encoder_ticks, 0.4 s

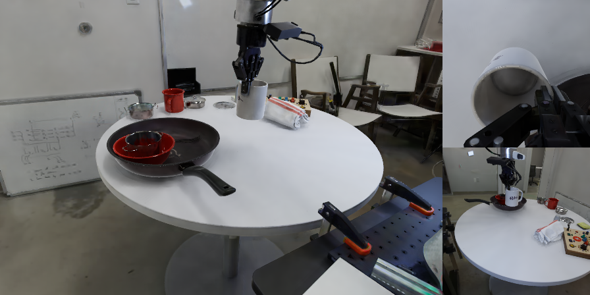R joints -18 13 21 -126 -5 139 -18, 557 32 194, 1 3 -100, -41 91 2, 7. Camera -36 470 399, 76 -46 -46, -51 -86 2
1842,2191,2287,613,1991,3632,1846,7

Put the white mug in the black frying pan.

1907,2246,2299,693,1937,3587,1905,0
